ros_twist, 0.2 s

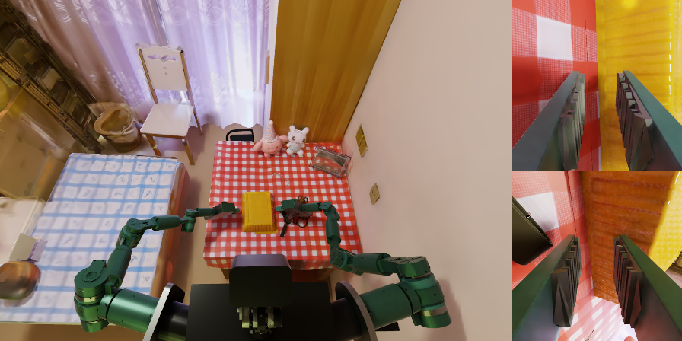R 530 -130 44, 28 67 -69, 1 72 70, 21. L 528 113 41, 33 -65 -69, -1 -73 68, 20. Camera -95 8 1383, 55 -1 -83, -2 -100 0

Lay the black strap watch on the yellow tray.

right_twist: {linear: {x: -0.029, y: -0.070, z: 0.100}, angular: {x: -0.06, y: -0.13, z: 0.13}}
right_gripper: {position: 0.041}
left_twist: {linear: {x: -0.063, y: 0.083, z: 0.121}, angular: {x: 0.01, y: -0.03, z: 0.02}}
left_gripper: {position: 0.041}
